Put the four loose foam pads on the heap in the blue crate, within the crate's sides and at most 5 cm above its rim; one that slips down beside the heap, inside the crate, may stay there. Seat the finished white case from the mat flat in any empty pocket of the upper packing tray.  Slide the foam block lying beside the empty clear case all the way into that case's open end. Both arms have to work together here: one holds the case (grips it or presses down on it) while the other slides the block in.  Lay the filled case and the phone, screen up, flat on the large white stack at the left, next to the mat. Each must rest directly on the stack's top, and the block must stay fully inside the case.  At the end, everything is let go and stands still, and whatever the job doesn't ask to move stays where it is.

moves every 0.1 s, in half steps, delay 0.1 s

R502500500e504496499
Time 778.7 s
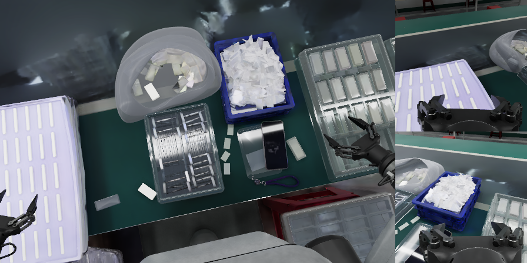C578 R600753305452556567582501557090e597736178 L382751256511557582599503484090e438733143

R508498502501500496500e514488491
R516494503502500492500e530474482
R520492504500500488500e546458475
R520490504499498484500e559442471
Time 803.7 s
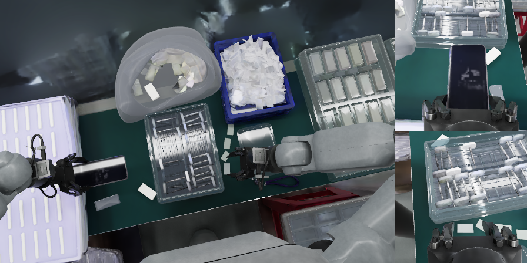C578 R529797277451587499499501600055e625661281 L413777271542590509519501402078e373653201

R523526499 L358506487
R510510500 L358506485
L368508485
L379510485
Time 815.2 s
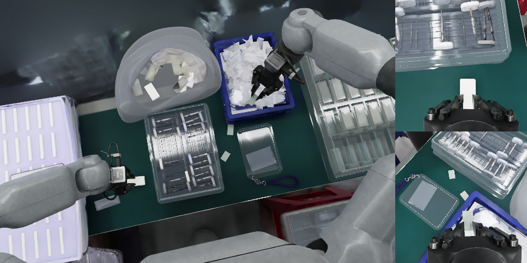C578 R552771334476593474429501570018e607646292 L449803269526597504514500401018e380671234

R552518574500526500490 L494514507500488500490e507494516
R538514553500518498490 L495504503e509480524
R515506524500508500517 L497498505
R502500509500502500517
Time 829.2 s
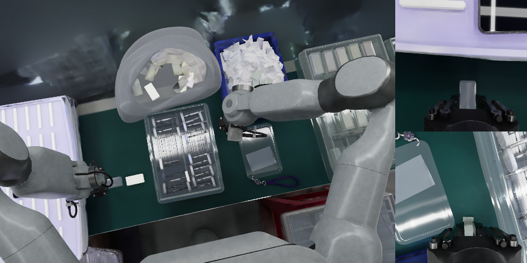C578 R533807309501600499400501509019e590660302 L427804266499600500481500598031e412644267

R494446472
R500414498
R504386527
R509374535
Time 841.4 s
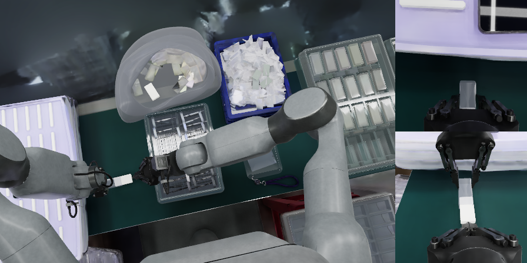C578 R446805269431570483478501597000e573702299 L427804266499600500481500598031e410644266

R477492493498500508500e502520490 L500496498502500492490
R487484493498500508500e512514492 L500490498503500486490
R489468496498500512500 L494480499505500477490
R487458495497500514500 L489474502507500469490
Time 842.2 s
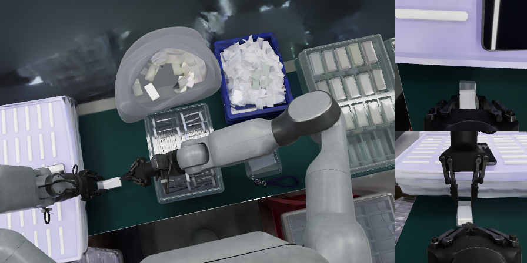C578 R439793267420557481478501597000e576704298 L426796265533594507481500598031e397642253

R489490494 L493492505504500493490
R497498495 L494498501
L496500501
hold
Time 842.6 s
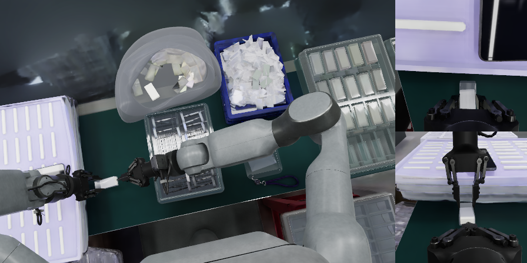C578 R438792267419555481477501597000e576705298 L425796265536593508481499598031e394642250

R495500497
R491502496
R487502495
R487502495
R487502495
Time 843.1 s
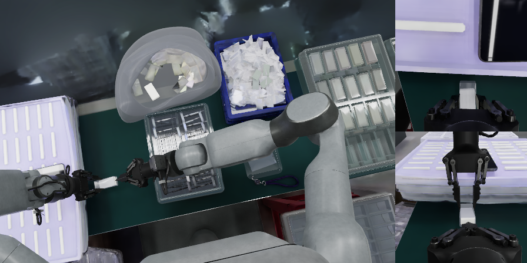C578 R436793266419555480477501597000e574705297 L425796265536593508481499598031e394642250

R489504496
R489504496
R488504498
R488504498
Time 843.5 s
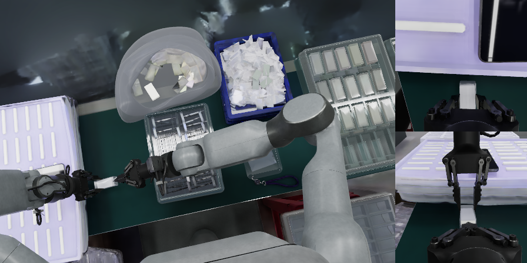C578 R434793266419555481477501597000e572706297 L425796265536593508481499598031e394642250

R489504496
R489504496
R489504496
R491502496
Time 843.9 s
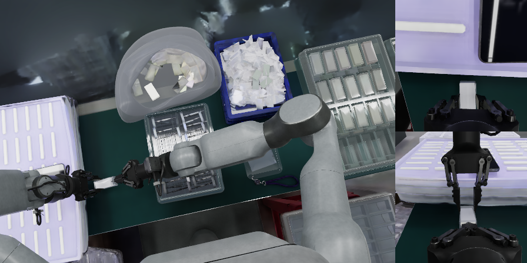C578 R433794265419555481477501597000e571707297 L425796265536593508481499598031e394642250

R495500497
R496498499
R496498497
R496498497e503508495
R496498497
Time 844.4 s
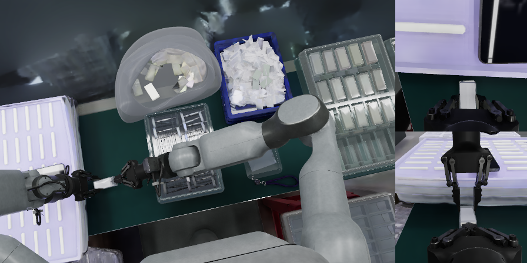C578 R432795265419555481477501597000e570708297 L424796265536593508481499598031e394642250

hold
R500500500
hold
hold
hold
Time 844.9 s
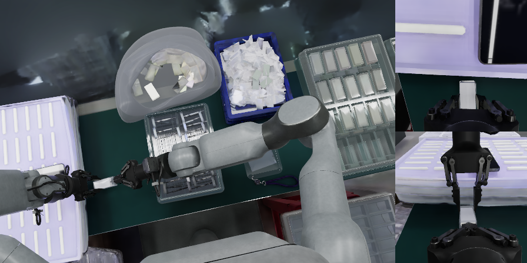C578 R432795265419555481477501597000e571708296 L424796265536593508481499598031e394642250

R516494503
R529488506
R543480511500500500514
R548478516500500498507 L494502499
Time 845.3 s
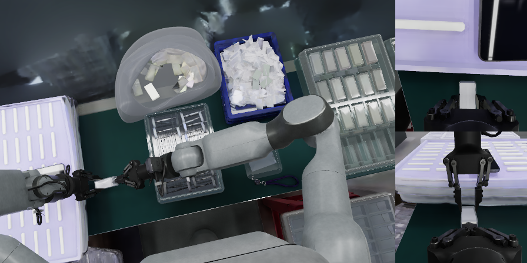C578 R436792265418554480477501597001e575706297 L425795265536593508482499598031e395640249

R547474518500502498519 L489468496498500508490
R542470515502502498513 L483434492497500514490
R538468512500502498527 L469402481496500520490
R536468514500500498520 L452388465493498525490e544372446
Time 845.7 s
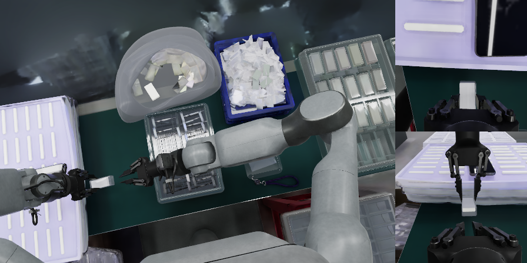C578 R443785267418554480477501597024e583701297 L422784264528596506482499598031e398630246

R536468516500500498528 L423414447492498527490e536398446
R534466515502502498519 L401446434494500527490
R528474512502502498519 L385482425493498525490
R522480511500502498511 L384498429495498523490
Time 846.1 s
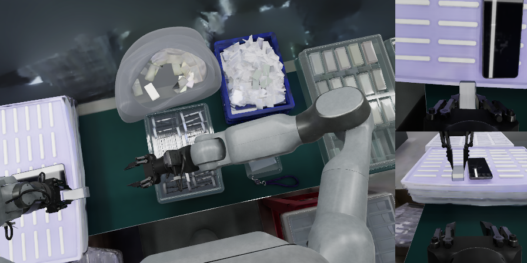C578 R449779268418555480477501597054e589696298 L404771253510600502482500598031e403615239

R512492509500500498506 L411524447496498520490
R507498508 L440542465497498514490
R503502505 L472544480497500505490
R503504505 L488536491
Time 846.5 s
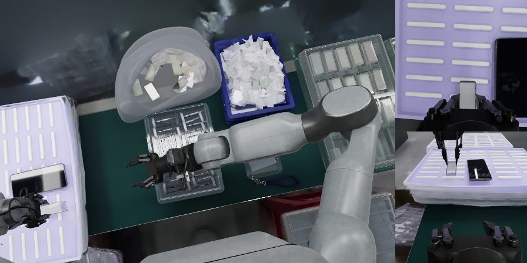C578 R450777268419555480477501597059e591695298 L391778244500600500481500598031e401618239

R503504505 L494520501
R503504505 L496508499
R503502505 L496502501
R503502505
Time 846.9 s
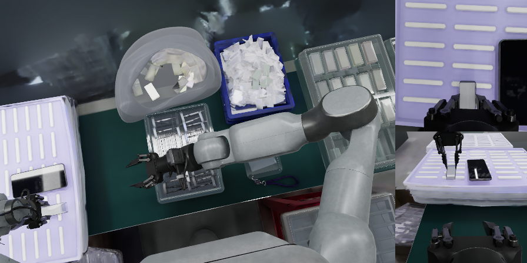C578 R450777269419555480477501597059e591695298 L391780244500600500481500598031e399621241

R502502502
hold
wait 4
L500500498500500500516
L500500498500500500516
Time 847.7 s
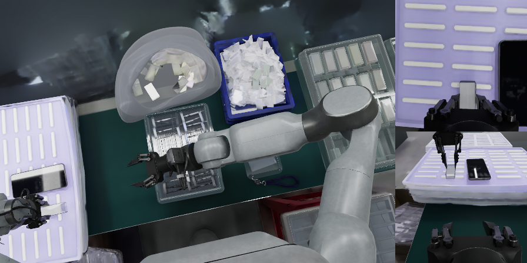C578 R450778269419555480477501597059e591695298 L390780244499600500481500598033e399621241

L500500500500500500512
hold
hold
hold
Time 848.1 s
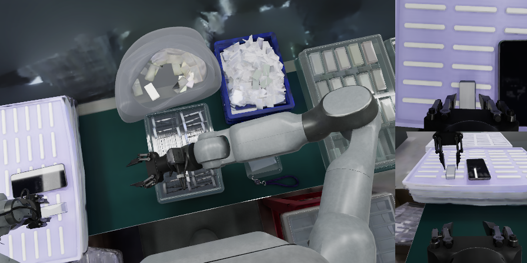C578 R450778269419555480477501597059e591695298 L390780244499600500481500598045e401618239

hold
L500470500
L500440500
L502410502500500500518
L502396498500500500518
L500420502502500500519
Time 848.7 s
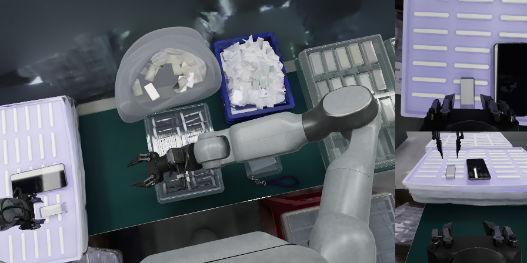C578 R450778269419555480477501597059e591695298 L390764245499600499482501598060e406609236

L500448500502498500510
L503476496500498500505
L502492498
hold
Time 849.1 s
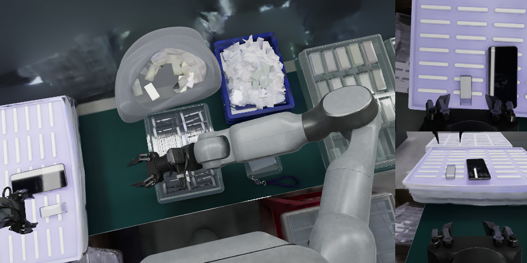C578 R450778269419555480477501597059e591695298 L390758245499600500481500598069e412602232

hold
hold
hold
hold
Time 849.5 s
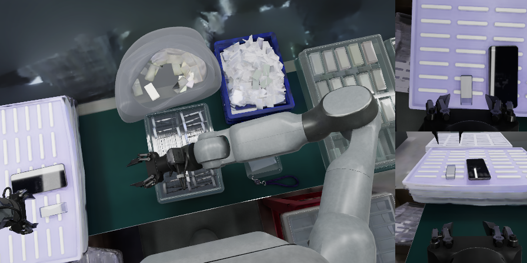C578 R450778269419555480477501597059e591695298 L390758244499600500481500598069e412602232

hold
hold
hold
hold
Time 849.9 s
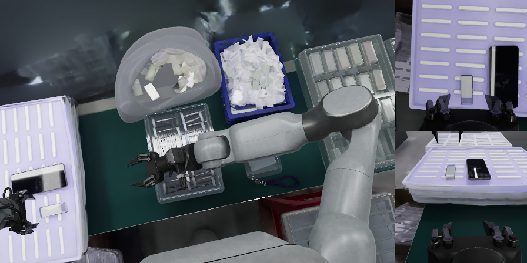C578 R450778269419555480477501597059e591695298 L390758244499600500481500598069e412602232

hold
hold
hold
hold
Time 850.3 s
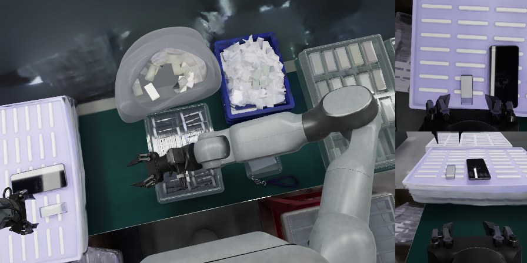C578 R450778269419555480477501597059e591695298 L390758244499600500481500598069e412602232

done
